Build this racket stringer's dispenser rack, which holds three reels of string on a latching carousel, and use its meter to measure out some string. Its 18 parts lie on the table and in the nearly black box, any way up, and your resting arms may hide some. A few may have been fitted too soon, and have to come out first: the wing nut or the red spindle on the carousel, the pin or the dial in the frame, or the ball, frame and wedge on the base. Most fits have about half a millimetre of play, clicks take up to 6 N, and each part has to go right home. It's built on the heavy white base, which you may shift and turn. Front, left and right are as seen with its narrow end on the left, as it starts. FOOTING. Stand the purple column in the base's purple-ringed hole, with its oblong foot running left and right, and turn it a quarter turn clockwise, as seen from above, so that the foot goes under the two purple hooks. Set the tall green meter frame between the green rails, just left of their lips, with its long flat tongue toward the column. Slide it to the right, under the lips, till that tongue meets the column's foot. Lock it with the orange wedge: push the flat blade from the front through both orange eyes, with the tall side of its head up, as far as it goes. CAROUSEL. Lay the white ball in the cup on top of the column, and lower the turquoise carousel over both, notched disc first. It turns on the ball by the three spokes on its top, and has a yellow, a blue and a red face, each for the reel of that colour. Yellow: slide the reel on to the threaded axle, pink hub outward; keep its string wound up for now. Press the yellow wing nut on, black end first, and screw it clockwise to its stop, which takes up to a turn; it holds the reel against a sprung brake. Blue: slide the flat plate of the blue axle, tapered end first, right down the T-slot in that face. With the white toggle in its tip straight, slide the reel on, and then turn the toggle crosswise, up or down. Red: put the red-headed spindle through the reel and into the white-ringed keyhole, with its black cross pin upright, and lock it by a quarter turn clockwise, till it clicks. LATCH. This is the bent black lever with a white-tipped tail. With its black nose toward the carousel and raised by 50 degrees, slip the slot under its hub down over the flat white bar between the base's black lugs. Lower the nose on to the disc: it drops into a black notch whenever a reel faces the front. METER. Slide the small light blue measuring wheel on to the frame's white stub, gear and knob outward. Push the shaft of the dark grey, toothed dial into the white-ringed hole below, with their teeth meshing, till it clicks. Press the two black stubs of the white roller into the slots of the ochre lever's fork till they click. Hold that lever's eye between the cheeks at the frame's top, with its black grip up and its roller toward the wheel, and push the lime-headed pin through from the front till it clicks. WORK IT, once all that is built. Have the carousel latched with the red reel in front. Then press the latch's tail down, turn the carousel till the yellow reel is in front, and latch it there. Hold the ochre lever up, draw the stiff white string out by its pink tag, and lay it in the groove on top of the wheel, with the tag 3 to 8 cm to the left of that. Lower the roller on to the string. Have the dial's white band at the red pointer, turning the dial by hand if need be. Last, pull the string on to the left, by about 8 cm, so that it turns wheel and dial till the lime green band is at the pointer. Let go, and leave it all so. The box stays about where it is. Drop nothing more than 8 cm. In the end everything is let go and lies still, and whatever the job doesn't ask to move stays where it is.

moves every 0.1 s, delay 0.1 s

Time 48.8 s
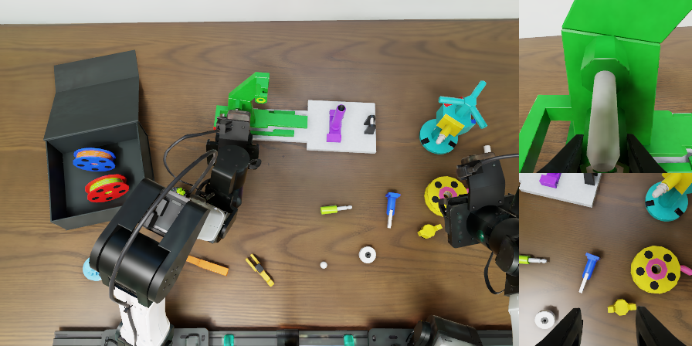C570 R577677302488582556598500520033 L485706353506532595600504492024

L506495504505499495490
L506496503504499495490
L507495504505499495490
L507493505505499495490
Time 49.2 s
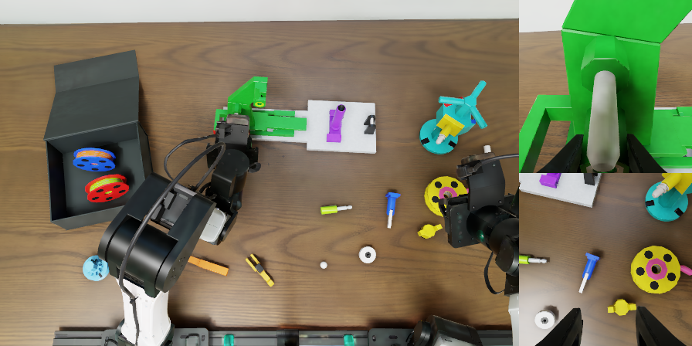C570 R577677302488582556598500520033 L484710353505531595600503493024

L508493504505499495490
L508493504505500495490
L508492504504500496490
L508491504503500497490
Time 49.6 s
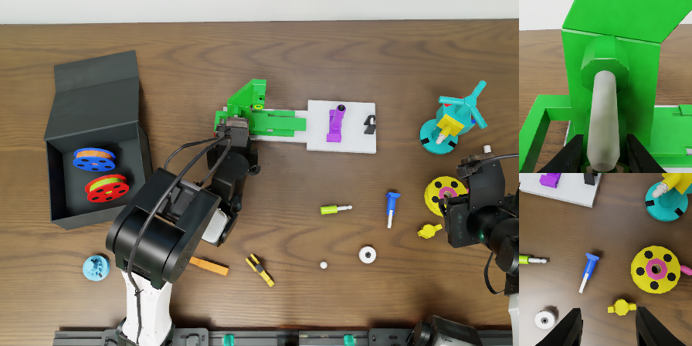C570 R577677302488582556598500520033 L484711353505530595600502494024

L508490504503500497490
L508490504503500497490
L508490504503500497490
L508490504503500497490
L507491504503500497490
L506491504503500497490
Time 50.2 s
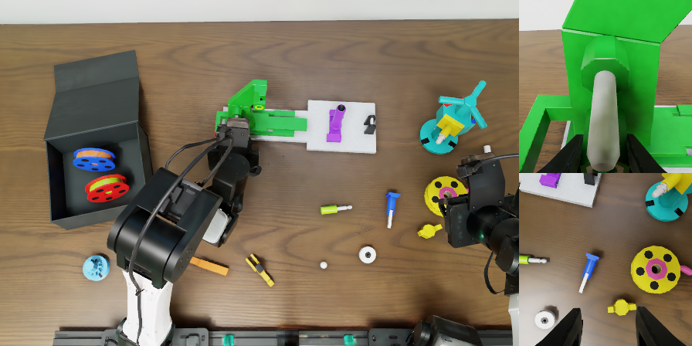C570 R577677302488582556598500520033 L485711353505530595600502494024

L504491505503500497490
L503491505503499498490
L502492505
L502494503
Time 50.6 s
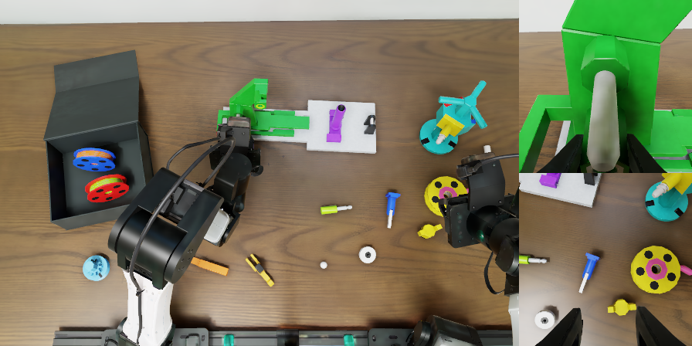C570 R577677302488582556598500520033 L486710353506528596600500494024

L501497501
L500498501
hold
hold
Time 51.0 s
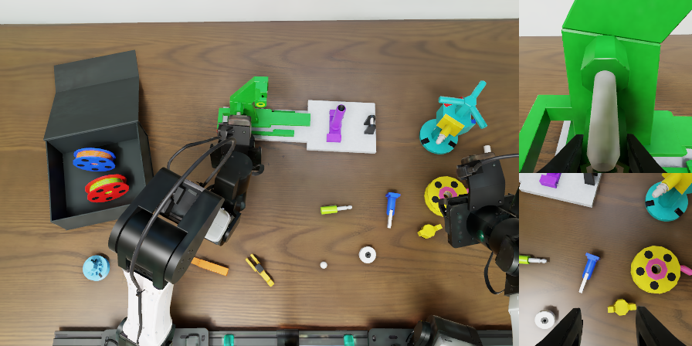C570 R577677302488582556598500520033 L486709354505527596600500494024

hold
L501502499
L502505498
L503506498
L502510498499501501490
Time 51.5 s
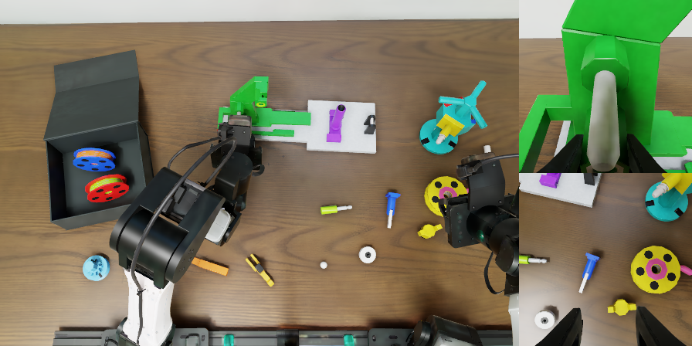C570 R577677302488582556598500520033 L486709354506526596600499494024

L501510498
L500508499
L500506499
L500503499
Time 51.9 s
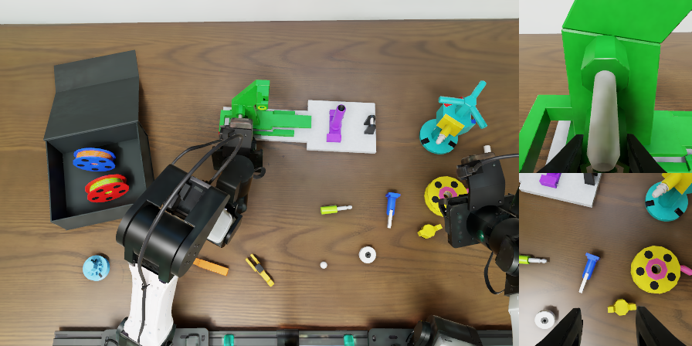C570 R577677302488582556598500520033 L487711353506526596600500494024

L501502499
L501502499
L500502499
hold
L500502499
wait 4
L495502501500499501490
L491503503
L488504504500498501490
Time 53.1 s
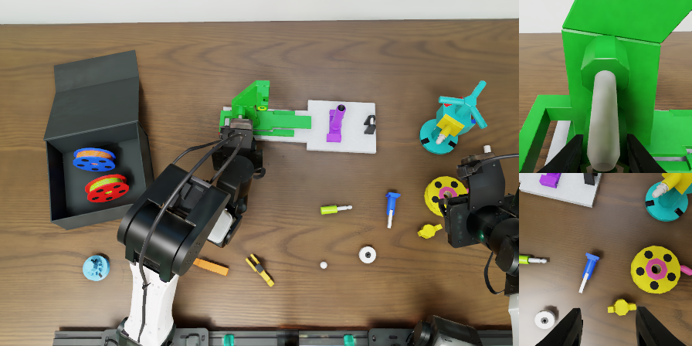C570 R577677302488582556598500520033 L487712353506526596600500494024

L489503503
L492502502
L497501500
L500501499500500501490
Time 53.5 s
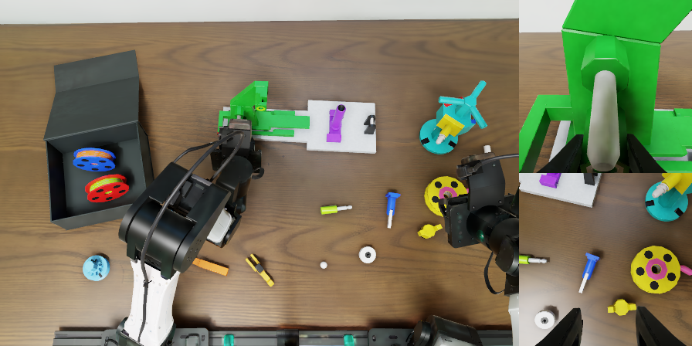C570 R577677302488582556598500520033 L486712354505526596600500494024

L503501498500501501490
L502501499
L501501499
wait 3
L501501499
L500502500
L500504500
L499506500
L499504500
L499503500
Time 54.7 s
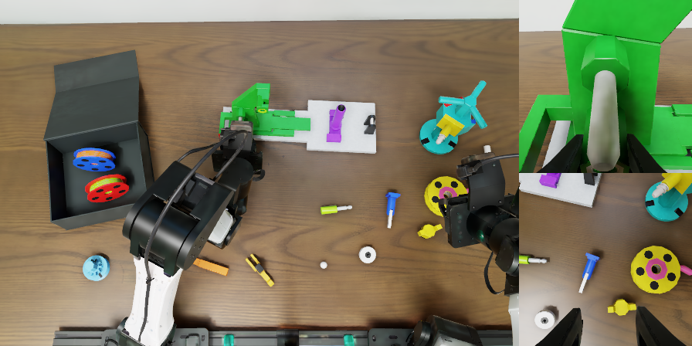C570 R577677302488582556598500520033 L487714353506526596600501494024

hold
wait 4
L497503500
L496504500499499500490
L496505500
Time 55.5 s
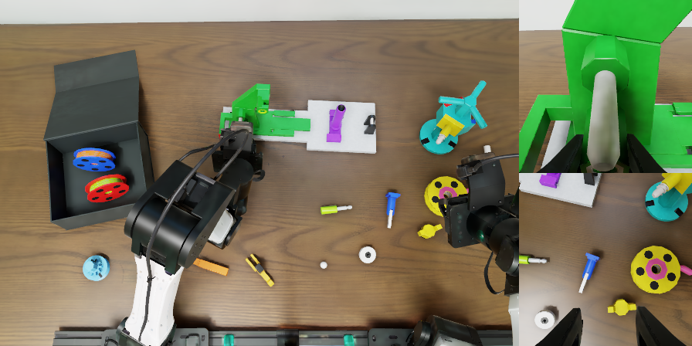C570 R577677302488582556598500520033 L487714353506526596600501494024

L495506499498499500490
L495505499
L495505499
L495505499
L496505499
L496505499
L495505499
L496504499
L498504499
L498504498
L498504498
L499504499
L499504499
L499503499
L499503499
L499503499
L499503499
L499503499
L499503499
L499503499
L499503499
L499502499
L499502499
L499502499
hold
L499502499
L500494502502500499490
L501487505504500498490
L501488505504500498514
L501488505504499498514
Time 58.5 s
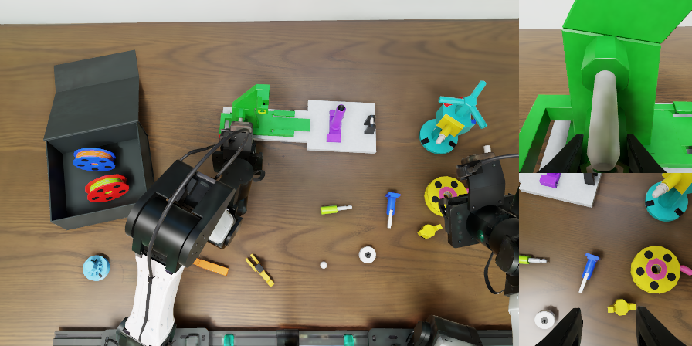C570 R577677302488582556598500520033 L487715353506526596600500494024

L501488505504499498512
L502488504504500499500
L503488504504500499500
L503488504504501499500
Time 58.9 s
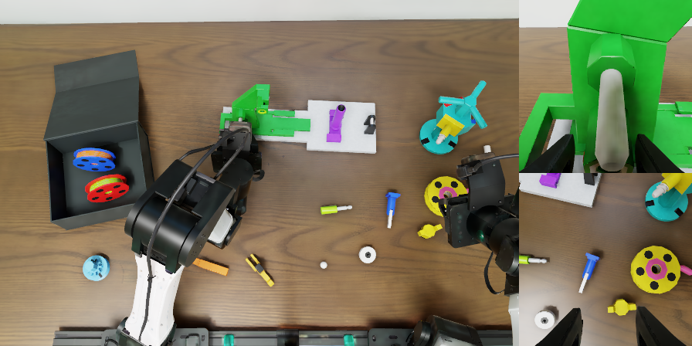C570 R577677302488582556598500520033 L486715353505526596600499495036

L502491503503500500500
L501494502502500500500
L500497501501500500500
L499500501500500501500
L499501500
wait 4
L505491489502502499500
L511481478504503498500
L510476466503503498500
L510468461503502498500
L506469465503501498500
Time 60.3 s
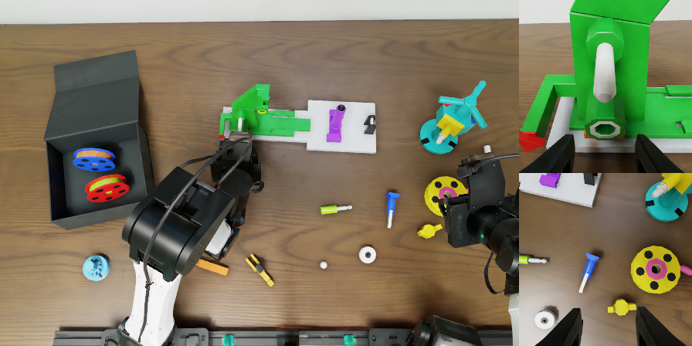C570 R577677302488582556598500520033 L487713346508527596600500492036

L501476464500501499500
L499482461497502500500
L499481459497504500500
L499486464495508501500
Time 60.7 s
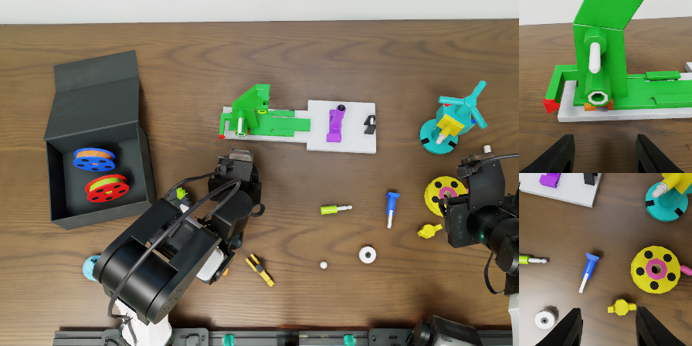C570 R577677302488582556598500520033 L487708333510530595599502489036

L498496469492511503500
L503495484491516502464
L508488497492519500464
L501483509493521498487
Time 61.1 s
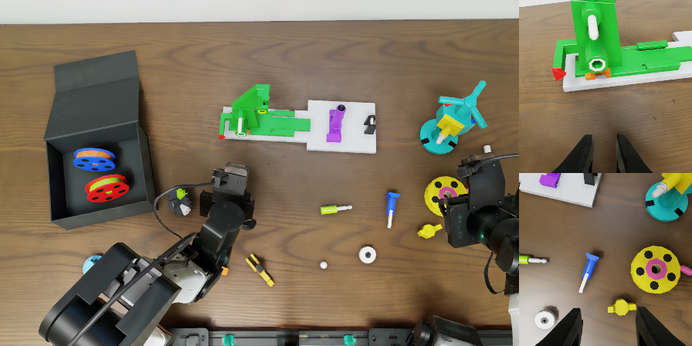C570 R577677302488582556598500520033 L484708324516543589598505480007

L498478516494524496500
L494478523494525494500
L494480525493527493500
L502481519497524493500
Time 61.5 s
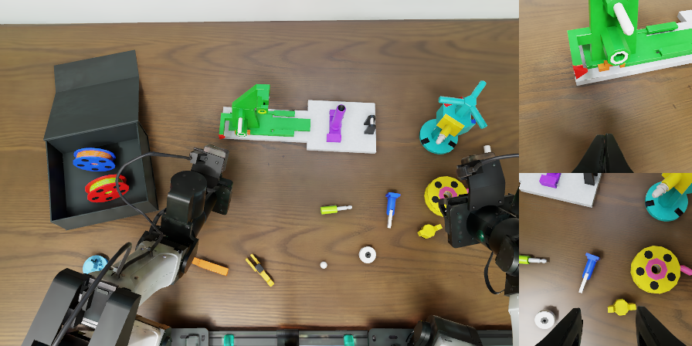C570 R577677302488582556598500520033 L477707329526554580595500469000

L502480520500522492500
L498482522499520492500
L492480525499516492500
L493482530502515492500
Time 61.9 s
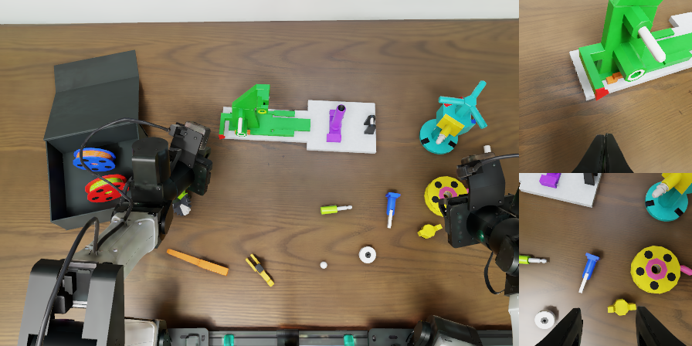C570 R577677302488582556598500520033 L470704337543558570589488455000

L494488533503514491500
L494495531502513491500
L504506526502511492500
L514511522503509494500
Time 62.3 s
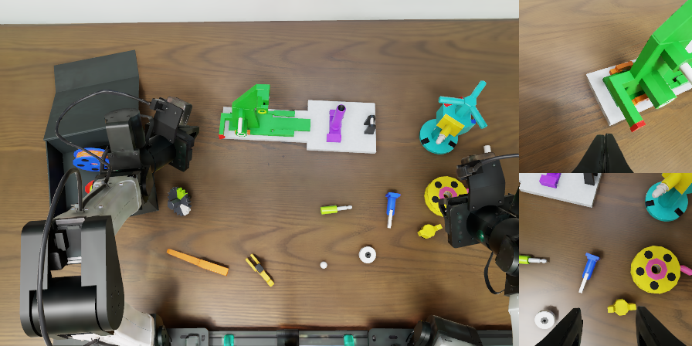C570 R577677302488582556598500520033 L464704348553555565584481449000

L518514519503508495500
L517512516502506496500
L515504512502505497500
L517500511502504497500
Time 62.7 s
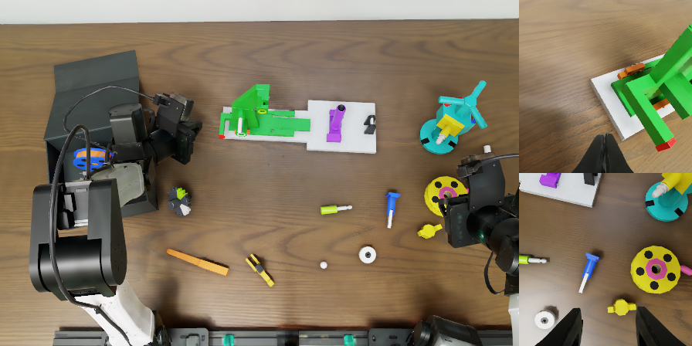C570 R577677302488582556598500520033 L465710353556552564581479446000

L518498511502504498500
L518499511502503498500
L517500509502503498500
L515500509502502498500
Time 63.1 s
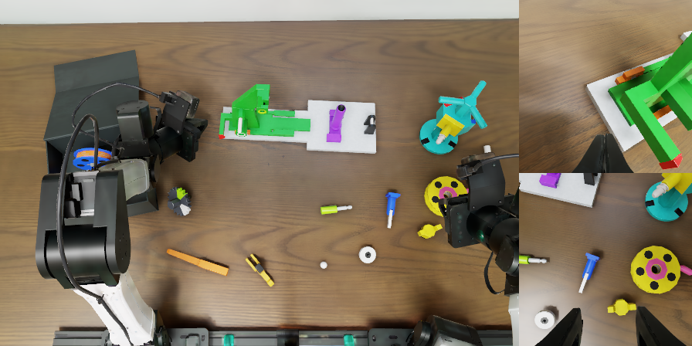C570 R577677302488582556598500520033 L468713356558552563580478444000

L514500509
L513500510
L513500510
L511498508
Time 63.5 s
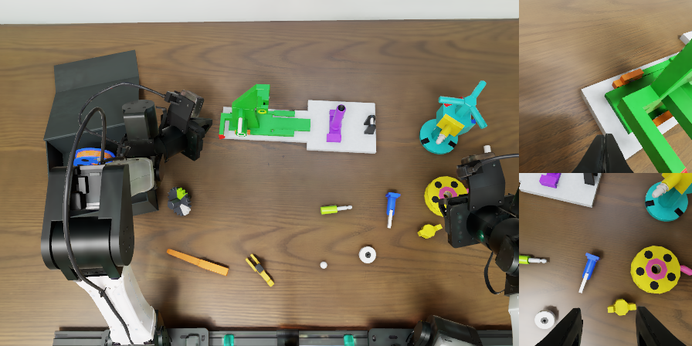C570 R577677302488582556598500520033 L470714357559551563579478443000

L509497507
L508495506
L508495506
L508495506
L508495506
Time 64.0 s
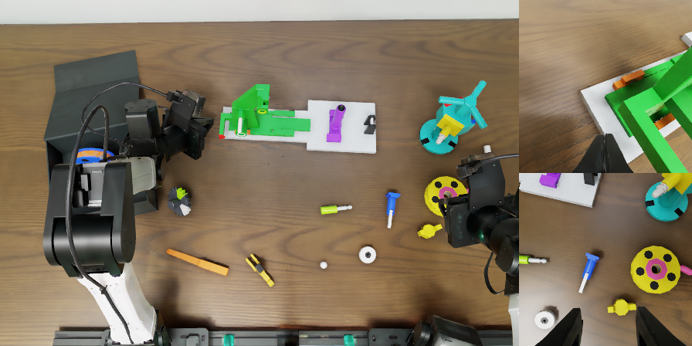C570 R577677302488582556598500520033 L471715358559551562579477443000

L507496504
L504498502
hold
hold
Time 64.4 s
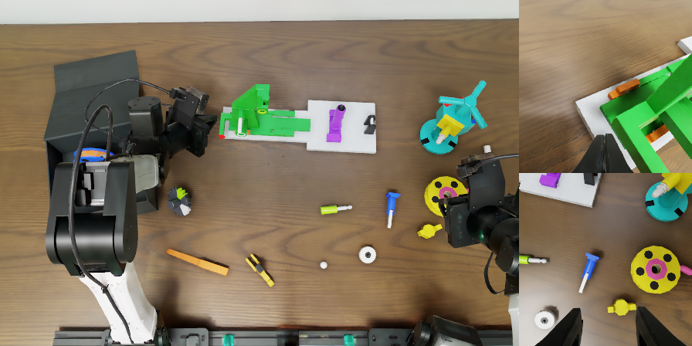C570 R577677302488582556598500520033 L473714359560550563579478442000

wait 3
L504500498
L508501497
L515501496499501500500
L519503494
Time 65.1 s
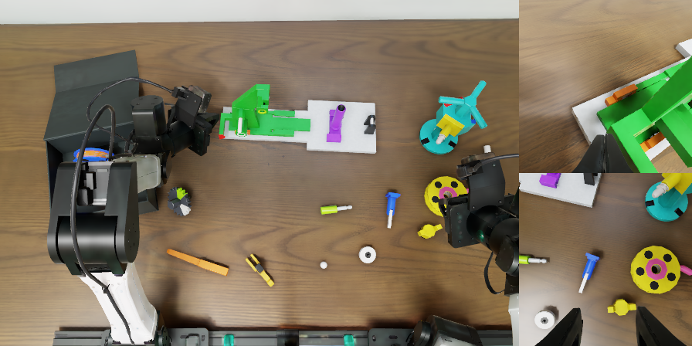C570 R577677302488582556598500520033 L474713359560549563578479442000

L520503493
L519503493
L517504492
L514504492
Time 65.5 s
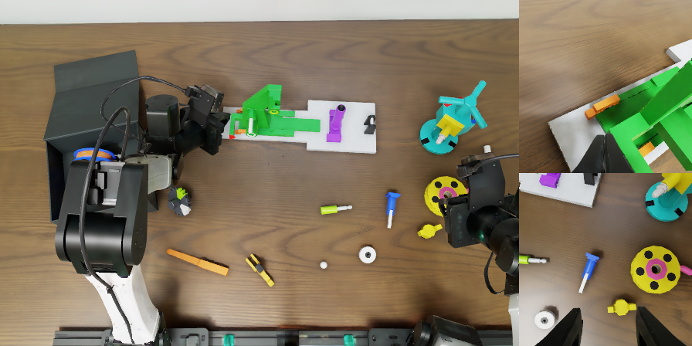C570 R577677302488582556598500520033 L480713360560549563578479441000

L511505492
L509505491
L509505491
L510506491
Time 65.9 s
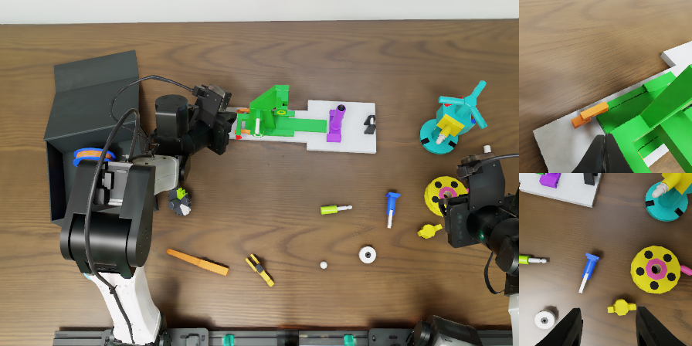C570 R577677302488582556598500520033 L484712360560549563579479442000

L509506491
L508506490497502500500
L509506489497503499500
L509505489498503499500
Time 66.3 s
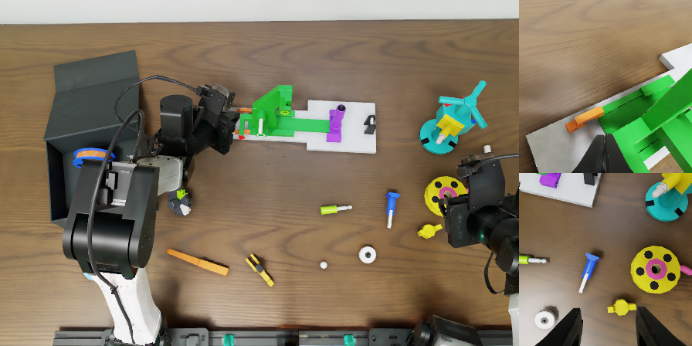C570 R577677302488582556598500520033 L485712360559549564579480442000

L509505489498504499500
L509506488498504499500
L509506488497504499500
L509506488497504499500
L509506488497504499500
L508506488497504499500
L508505488497504499500
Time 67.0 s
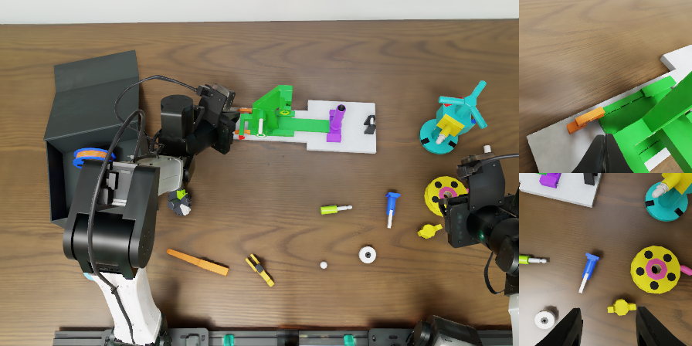C570 R577677302488582556598500520033 L485712360559549564580480443000

L508504489498504499500
L508502492499504498500
L508500493499504498500
L508499494499504498500
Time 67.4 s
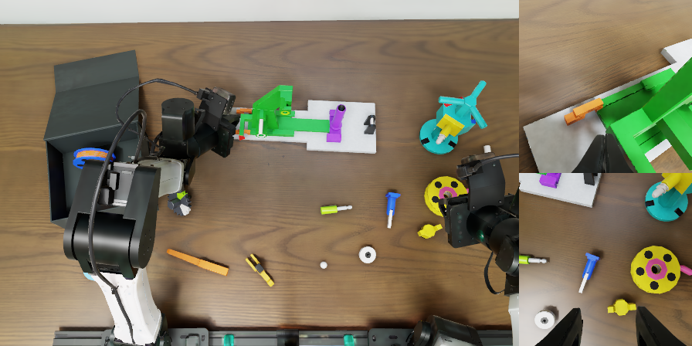C570 R577677302488582556598500520033 L485714359558550564580480443000

L508499494499504498500
L490485505502500499500
L472472516504497499500
L466466514499494497500
L462456515498491495500
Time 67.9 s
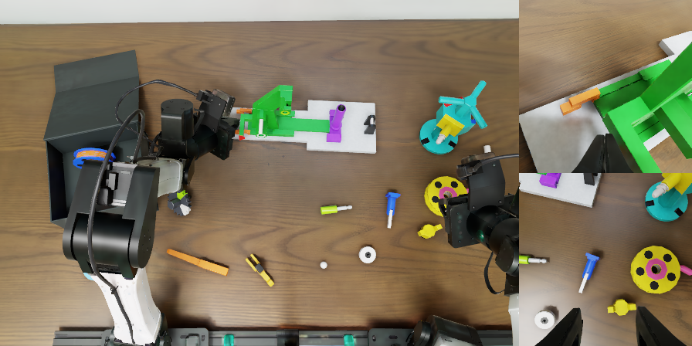C570 R577677302488582556598500520033 L485715357560553560579475444000

L461455515496485496500
L463461512493481496500
L475469506490481495500
L482473503489482495500
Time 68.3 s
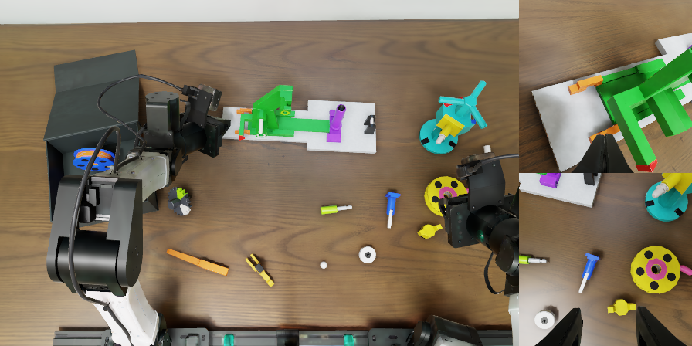C570 R577677302488582556598500520033 L480710353559559555580463453000

L481474502488480496540
L478474502488479497540
L478481497487479498528
L477488491486479499505
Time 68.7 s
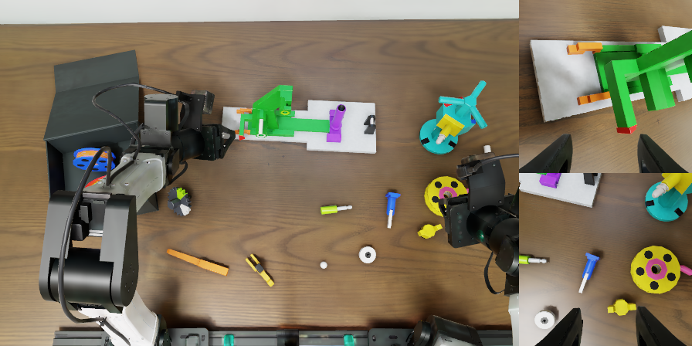C570 R577677302488582556598500520033 L479710347557566549582450471039

L477491488485479499500
L478493485484478499500
L479493482483477499500
L479493481483477500500
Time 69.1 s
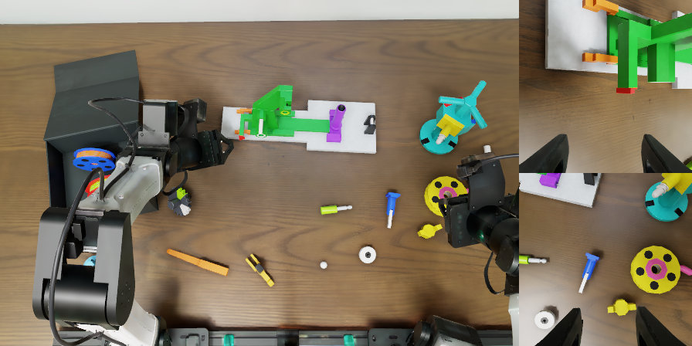C570 R577677302488582556598500520033 L478709338554574540581442498044

L479492480483477501500
L479493480484477501500
L479493479484476502500
L478493478484476504500
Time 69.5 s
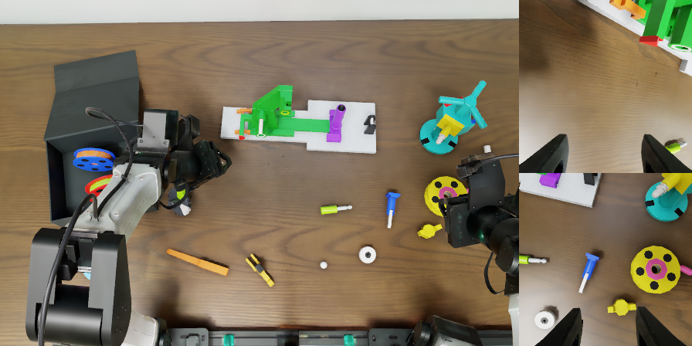C570 R577677302488582556598500520033 L477709328551581530578442525044

L477492476485476505500
L477492476486476506500
L477492474486476507500
L477493473485476507500
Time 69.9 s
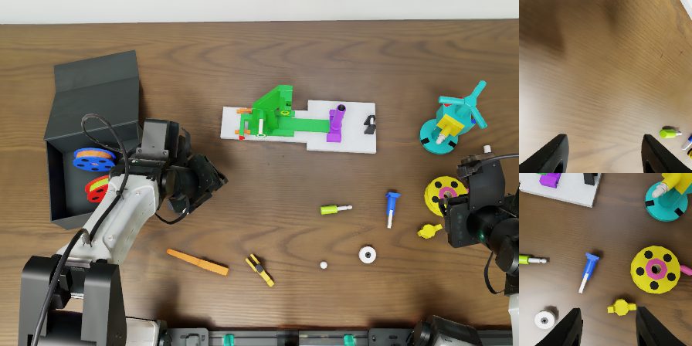C570 R577677302488582556598500520033 L476708316546586520571450550044

L477494471485476508500
L477495470486476509500
L477495468486476510500
L477496467486475510500
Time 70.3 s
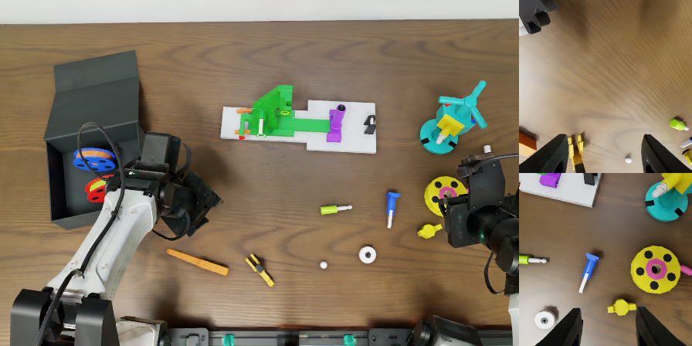C570 R577677302488582556598500520033 L474707303541591509562464570044

L476497467487475511500
L476499466487475512500
L477505469488477513500
L479509474490479513500
